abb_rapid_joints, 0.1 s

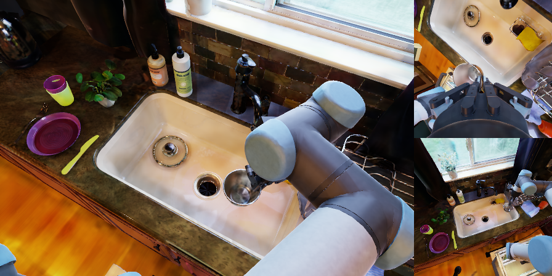R joints -204 -94 106 -86 -82 -63, -1 -419 220, 22 18 -96, -75 -60 -29, 6. Camera -18 -148 805, 27 -47 -84, -88 -48 -1
MoveAbsJ [-203.6,-94.5,105.9,-86.3,-82.4,-63.3], vmax, fine, tool0;
g_MoveTo 5.6;

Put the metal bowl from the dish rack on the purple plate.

MoveAbsJ [-194.3,-95.1,108.0,-89.0,-79.7,-52.6], vmax, fine, tool0;
g_MoveTo 0.2;
